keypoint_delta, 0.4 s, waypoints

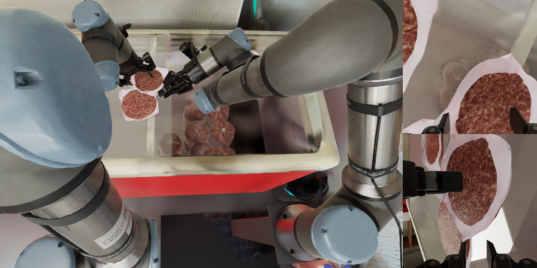R -78 717 419, -78 55 -32, 50 84 21, 26. L -155 713 467, 21 97 11, 86 -24 45, 70. Camera 722, 7 93 36, 100 -7 0

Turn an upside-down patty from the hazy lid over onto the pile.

R500501500498495498502503499 L505502504498501498506499502
